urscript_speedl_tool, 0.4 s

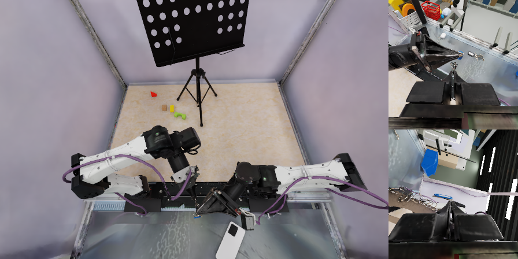R 5 562 11, -67 6 -74, 16 -96 -21, 3. L -24 567 62, 43 34 -83, -88 -5 -47, 2. Camera 860, -3 87 48, 100 4 0

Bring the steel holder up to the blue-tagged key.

speedl(in_tool([0.000, 0.002, 0.000, 0.00, 0.00, 0.00]), a=5) # right
rq_move(255) # right
speedl(in_tool([-0.001, 0.000, -0.001, 0.01, -0.01, 0.00]), a=5) # left
rq_move(255) # left
